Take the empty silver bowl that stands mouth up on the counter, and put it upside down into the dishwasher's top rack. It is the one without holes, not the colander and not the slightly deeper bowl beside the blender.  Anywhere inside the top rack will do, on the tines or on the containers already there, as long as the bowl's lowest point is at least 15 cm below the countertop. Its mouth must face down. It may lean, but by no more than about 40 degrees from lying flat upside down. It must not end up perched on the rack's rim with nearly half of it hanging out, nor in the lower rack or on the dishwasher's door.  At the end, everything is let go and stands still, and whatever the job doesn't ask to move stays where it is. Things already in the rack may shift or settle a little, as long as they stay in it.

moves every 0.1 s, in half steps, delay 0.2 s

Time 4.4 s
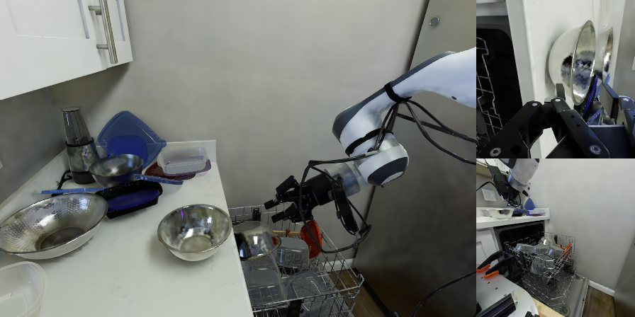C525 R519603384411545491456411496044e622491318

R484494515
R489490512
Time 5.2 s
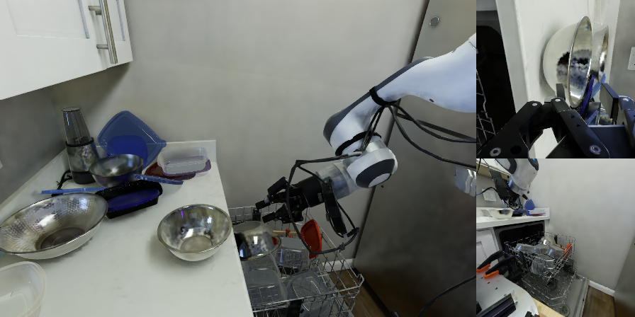C525 R516603387410542491458409496044e617491321

hold
hold
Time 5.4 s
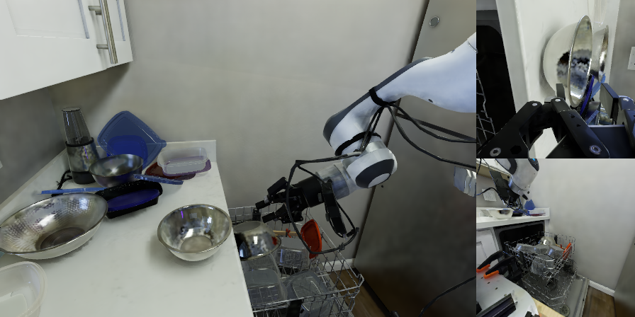C525 R516603387410542491458409496044e617491321

hold
R485508502500500503500
R469518504500500506500
R445532507499500516500
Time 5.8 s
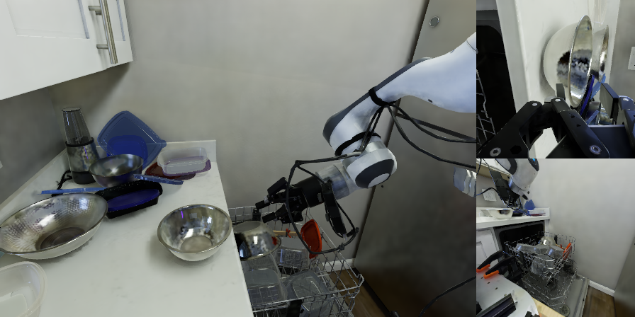C525 R516603387410542491458409496044e617491321

R425548510498498523500
R420556511498498523500
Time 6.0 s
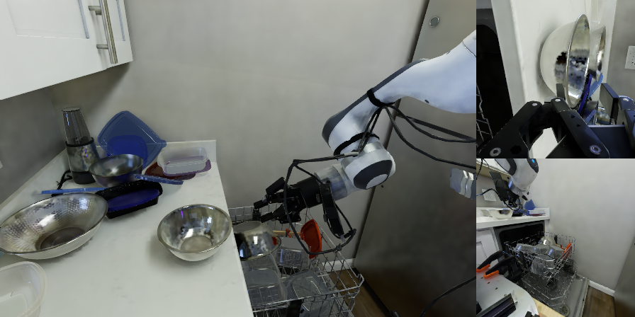C525 R513603387408538492462408496044e614492323

R421562515498498520500
R428556513499498510500
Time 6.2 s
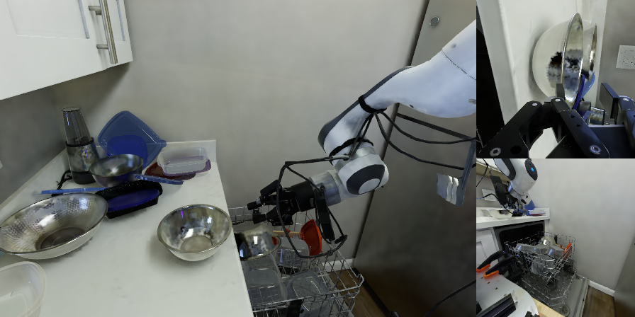C525 R507605387405531491469405497044e607493327

R435544508
R446530502
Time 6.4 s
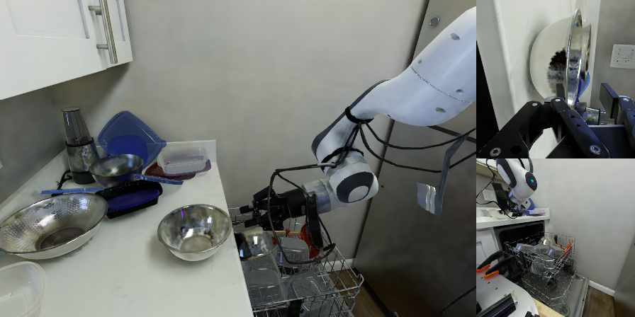C525 R502609388404526491474404497044e600496331

R456518501
R473510497
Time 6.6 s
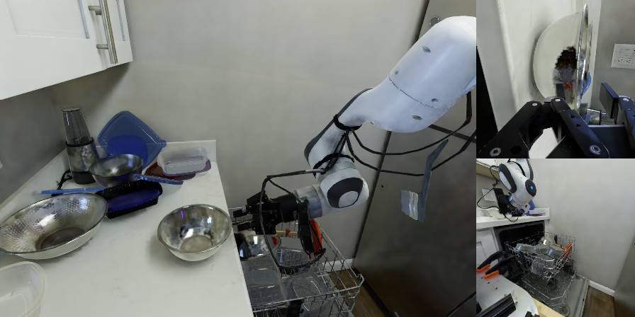C525 R498612389404526491474403497044e595498333

R486506498
R494504497
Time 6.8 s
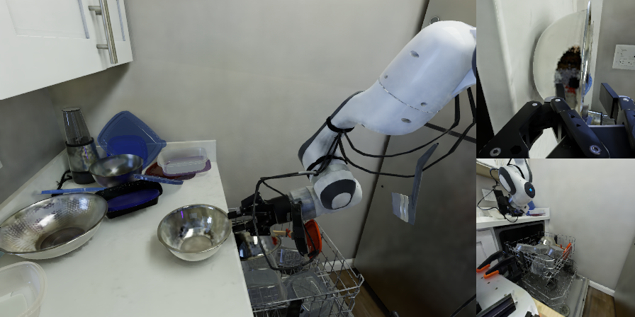C525 R495613389404526491474403497044e593499334

R498502496
R498502496
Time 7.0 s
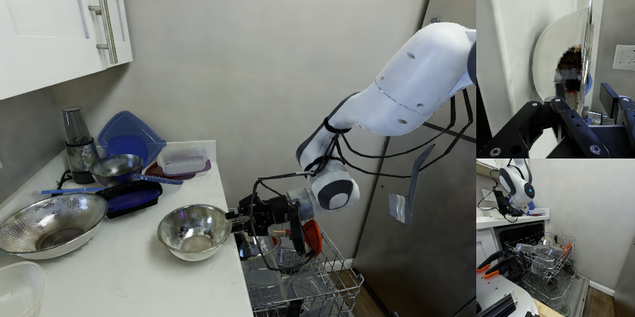C525 R495613389404526491474403497044e592499334

R498504496
R498504496
R500504497
hold
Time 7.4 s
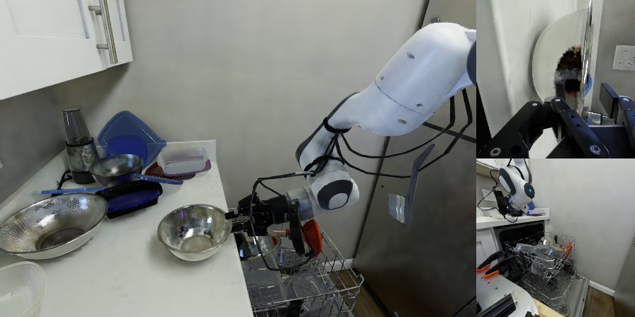C525 R494613388404526490474403497044e592499334

R503502503
R504502504
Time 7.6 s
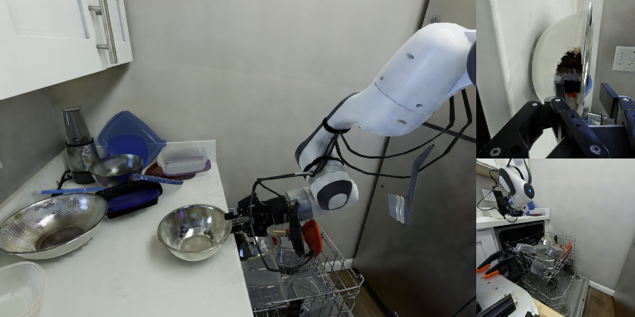C525 R494613388404526490474403497044e592499334

R503500503
hold
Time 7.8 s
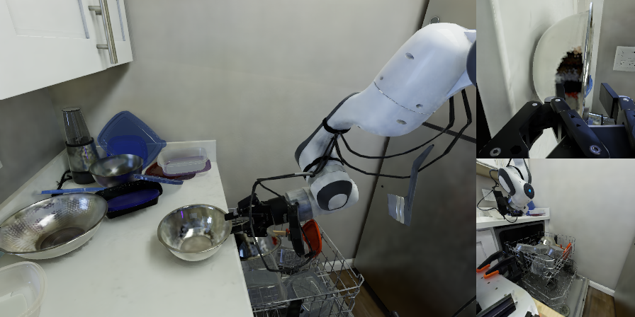C525 R494614388404526490474404497044e592499334

hold
hold
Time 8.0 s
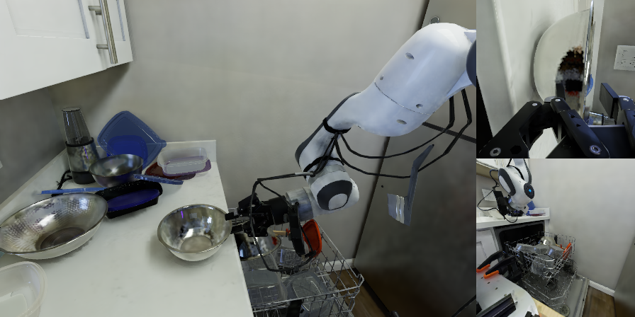C525 R494614388404527490474404497044e592499334

hold
R500498500499500501460
R500498500499500501460
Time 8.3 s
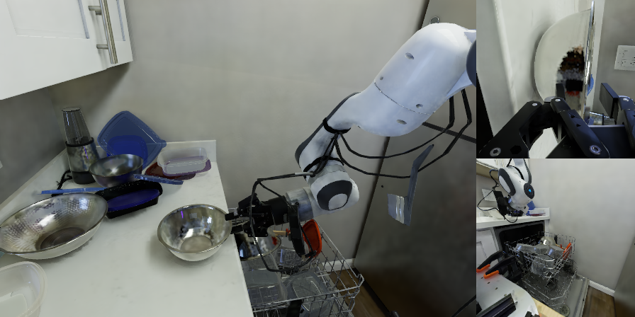C525 R494614388404527490474404497044e592499334

R500498500499500501460
R500498500499500501467
